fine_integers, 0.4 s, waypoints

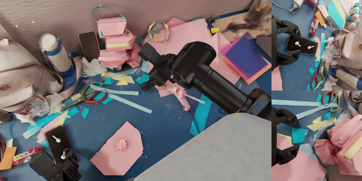R 507 -105 6, 34 27 -90, 63 -77 0, 65. L 290 298 71, 59 26 -76, 40 -92 0, 49. Camera 151 58 873, 34 -11 -93, -31 -95 0
50659,-10519,648,-27559,-9862,-6283,6501,29014,29806,7144,-27613,-5802,-10116,4894

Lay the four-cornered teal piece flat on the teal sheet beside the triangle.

50059,-10648,662,-27637,-9780,-6134,6012,29006,29798,7127,-27615,-5799,-10117,4942
